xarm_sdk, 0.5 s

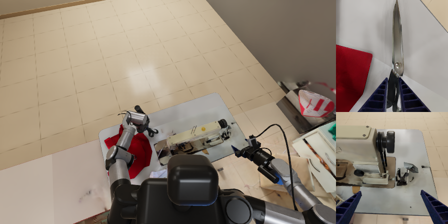R 344 -411 258, 74 33 -58, 41 -91 0, 103. L 517 212 89, 19 -8 -98, 85 -49 21, 21. Camera 1 51 1290, 48 -1 -88, 0 -100 1
right.set_servo_cartesian([343.6, -410.8, 257.9, 180.0, -54.4, 23.9])
right.set_gripper_position(850)
left.set_servo_cartesian([517.0, 211.5, 89.4, 168.1, -1.4, 60.2])
left.set_gripper_position(173)

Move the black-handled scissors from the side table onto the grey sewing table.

left.set_servo_cartesian([520.7, 208.7, 72.7, 168.0, -1.4, 60.3])
left.set_gripper_position(0)
